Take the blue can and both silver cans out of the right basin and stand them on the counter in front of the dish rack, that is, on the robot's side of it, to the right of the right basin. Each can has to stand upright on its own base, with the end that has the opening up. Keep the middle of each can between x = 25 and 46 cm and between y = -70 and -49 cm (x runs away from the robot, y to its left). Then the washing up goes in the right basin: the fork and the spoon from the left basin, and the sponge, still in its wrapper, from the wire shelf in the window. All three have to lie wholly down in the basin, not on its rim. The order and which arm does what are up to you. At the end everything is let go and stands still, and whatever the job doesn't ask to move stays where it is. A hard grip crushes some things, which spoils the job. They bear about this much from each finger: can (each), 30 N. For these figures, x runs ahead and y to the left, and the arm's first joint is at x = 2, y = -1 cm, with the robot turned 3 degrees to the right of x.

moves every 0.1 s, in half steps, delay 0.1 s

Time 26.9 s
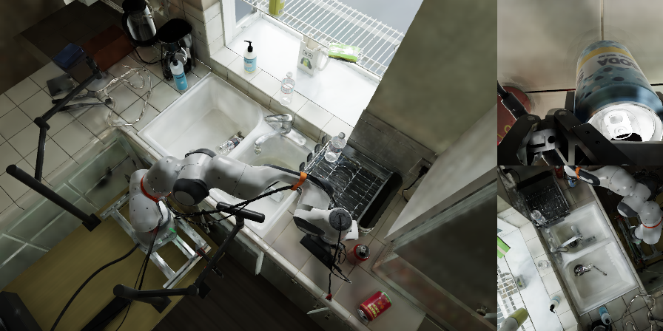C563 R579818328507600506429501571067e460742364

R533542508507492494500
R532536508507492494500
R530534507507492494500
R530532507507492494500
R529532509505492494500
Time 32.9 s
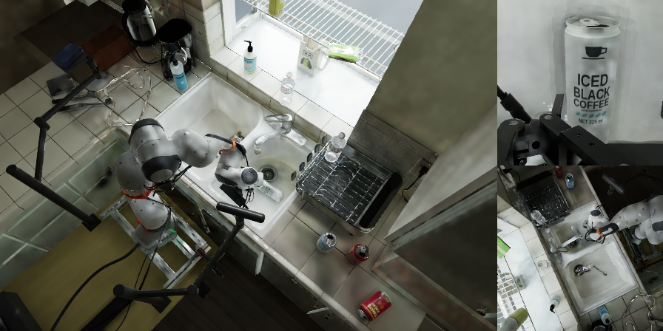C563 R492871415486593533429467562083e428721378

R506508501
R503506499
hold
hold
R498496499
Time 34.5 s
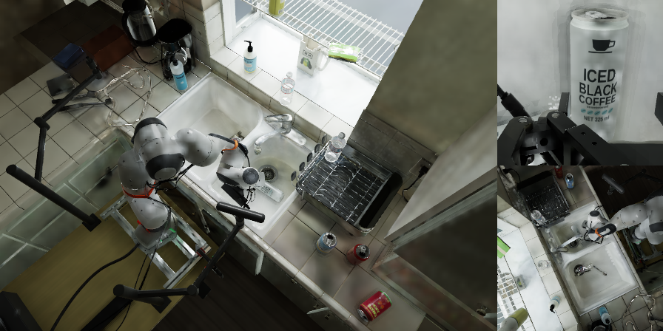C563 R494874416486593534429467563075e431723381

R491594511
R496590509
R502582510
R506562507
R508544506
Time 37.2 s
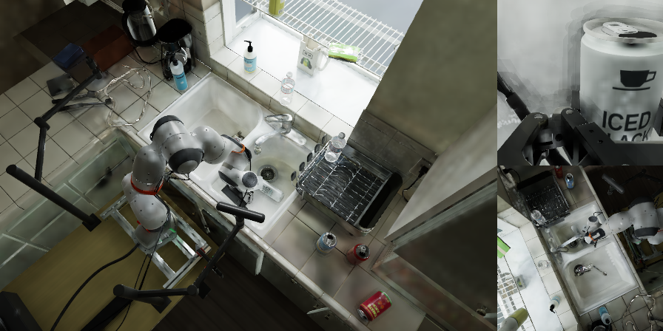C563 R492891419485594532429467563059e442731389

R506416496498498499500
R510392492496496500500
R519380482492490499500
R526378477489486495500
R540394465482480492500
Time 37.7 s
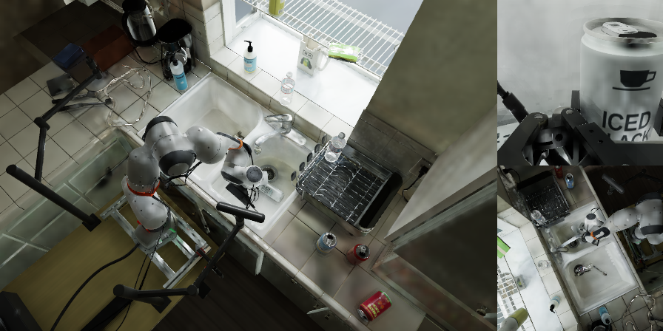C563 R499879418487595529425471559059e437727385

R552412458477474492500
R554436458475474493500
R556454459476476494500
R541472468479482497500
R527484475483488499500
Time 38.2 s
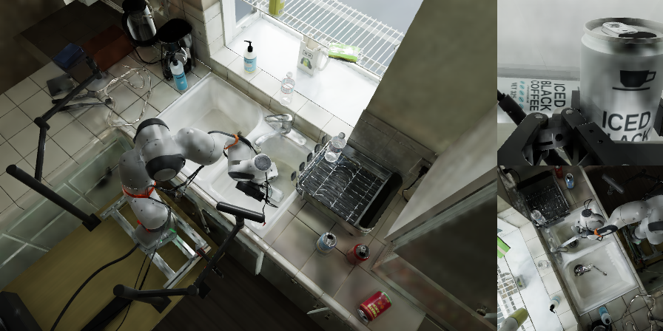C563 R511865411491598516414484548059e431722379

R511492485487494501500
R502498490488500503500
R497500492489502504500
R496502494491502505500
R499502493492502503500
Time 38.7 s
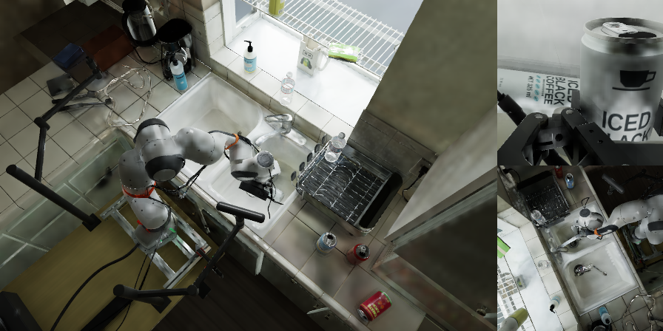C563 R513863409491599512411487544059e431722379

R499502493492502503500
R500500496494504504500
hold
hold
hold
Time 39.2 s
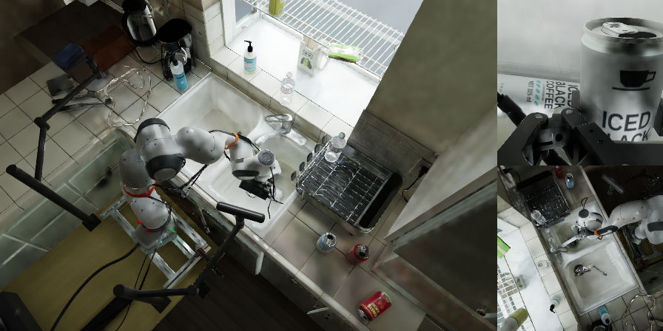C563 R513863408490599509412487545059e431723380

hold
hold
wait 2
R501494492496496498500
R506486483495494498500
R513466462489488495500
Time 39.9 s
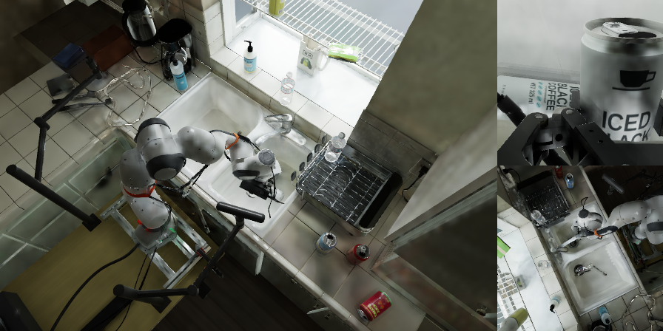C563 R513863407490599508411487545059e431723380

R516448444485482493500
R524416423476474489500
R525390406471468487500
R524372397467466485500
R521364393465464486500
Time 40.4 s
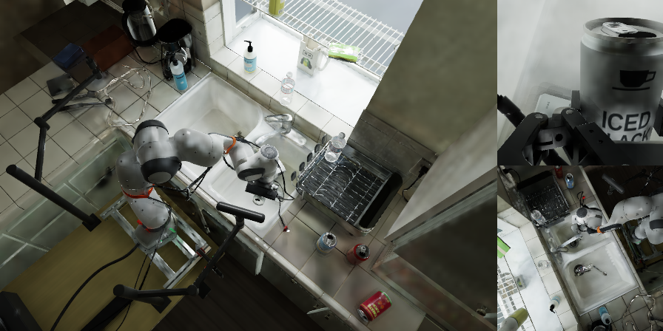C563 R520854392495599488405499532059e428721376

R518368387459464488500
R515376384457466489500
R514390377452466490500
R513402372449468491500
R515416369444468493500
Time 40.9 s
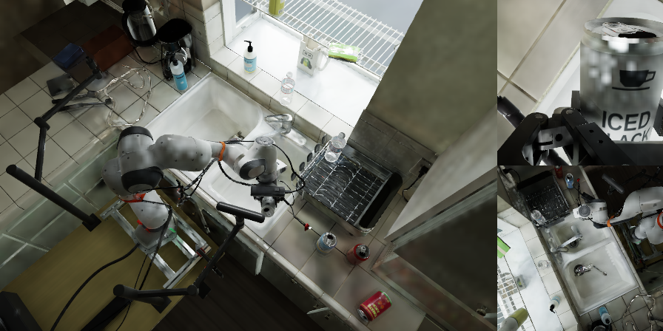C563 R527831367509590457401513507059e418717367

R515424369443470494500
R520432377440472497500
R526438384437474498500
R533446401436476500500
R542456416437478503500
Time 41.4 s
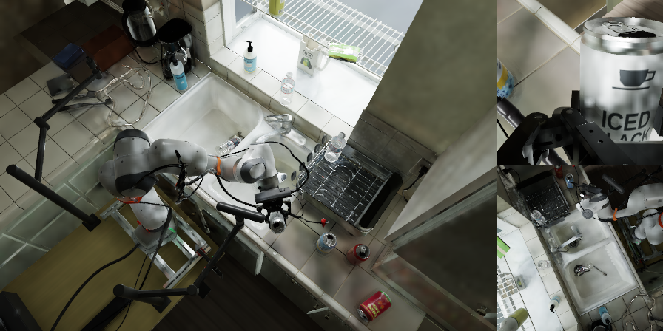C563 R534814339523562425403516483059e416717365

R548476432441482504500
R555492441445486506500
R556518453451490507500
R555536461456494506500
R545562472466496507500
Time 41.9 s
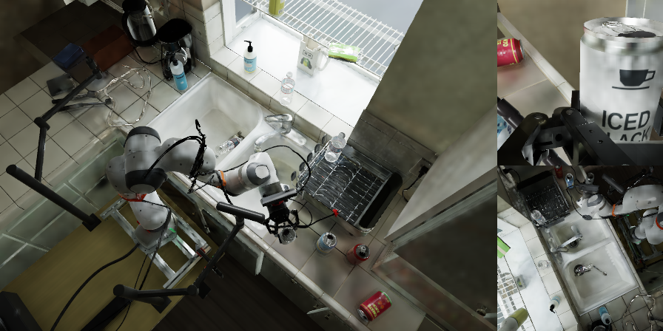C563 R543806324531530410405507469059e424719369

R537580481474496508500
R525582489483498508500
R516574494490498507500
R508558497498498505500
R503542499
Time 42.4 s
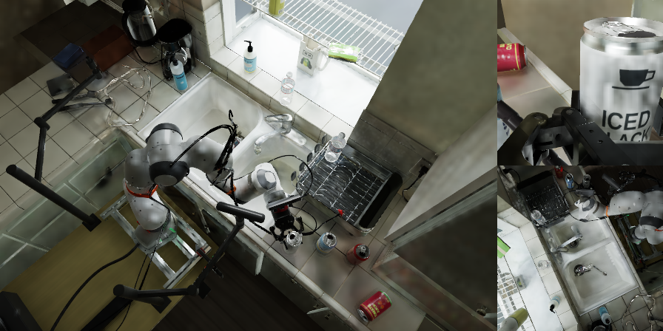C563 R548817321532516407405501468059e438725377

R498530499
R496522500504500506500
R495520502504500506500
R495522502504500506500
R493522501504500506500
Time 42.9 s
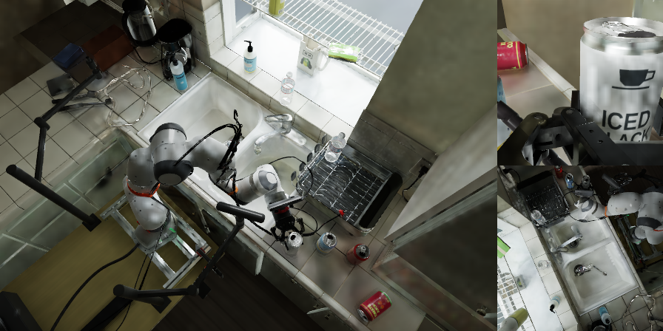C563 R549818321532515407405501468059e440727378

R493524501504500506500
R493522501504498506500
R492520503504498506500
R494516504504498506500
R494508504
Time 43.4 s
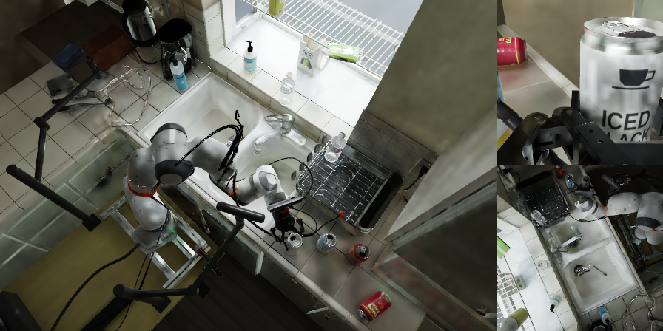C563 R549821320532516407405500467059e441727378

R495502502
hold
R497496501
R497496501
R497496501
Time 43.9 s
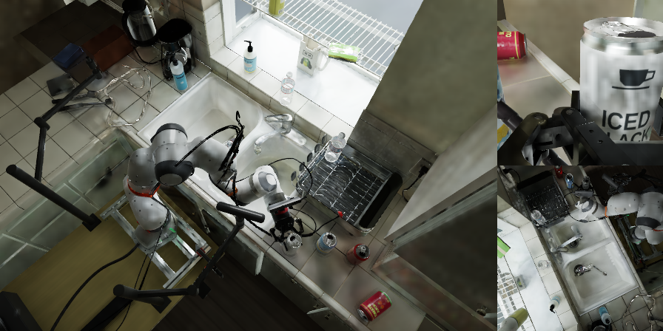C563 R549822321533517407406499467059e441727378

R497496501
R497496501
R497496501
R497496501
R496498500
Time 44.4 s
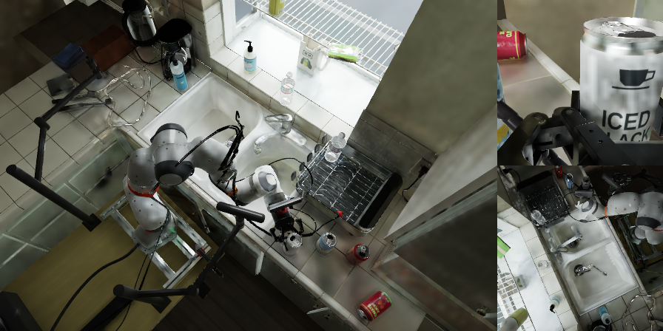C563 R549822321533517407406499467059e441727378

R496500500
R496502498
hold
hold
hold
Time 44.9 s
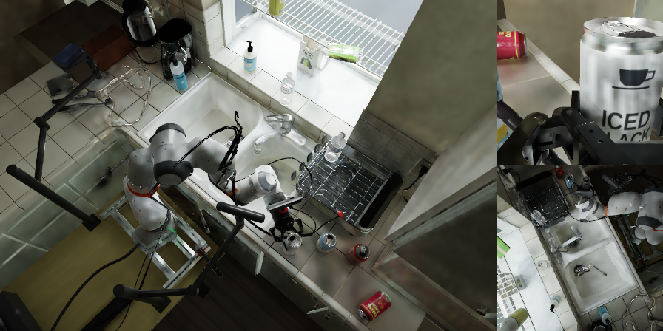C563 R548821321533518407406499467058e440727377

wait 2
R501500503500502500517
R501500503500500500517
R499498508498500499516
R498496514
R489492534
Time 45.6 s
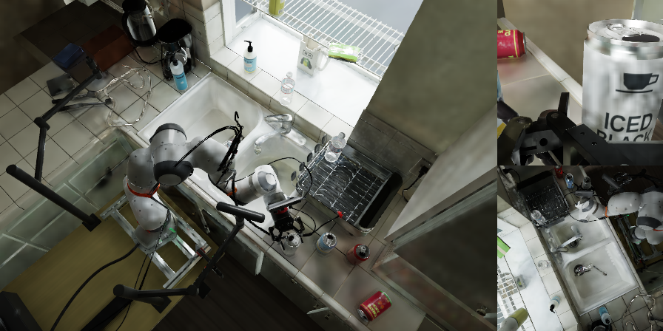C563 R548822321532518407406499467075e440726378

R479486552
R466480570500500500500
R456474583501498503500
R451476575506494505500
R449478560509492509500
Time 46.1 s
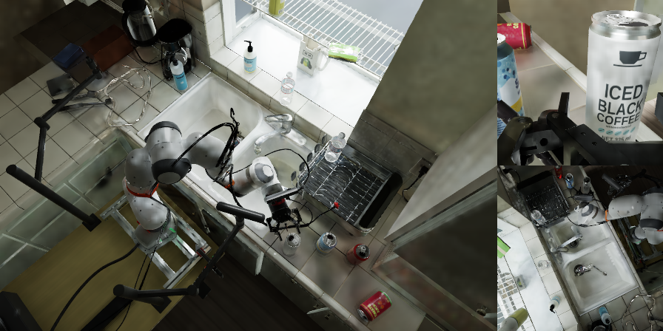C563 R545821332533521408406499466075e436725378

R451490526517488512500
R453500501522484514500
R461516480529478518500
R467524466532472517500
R475526473531472514500
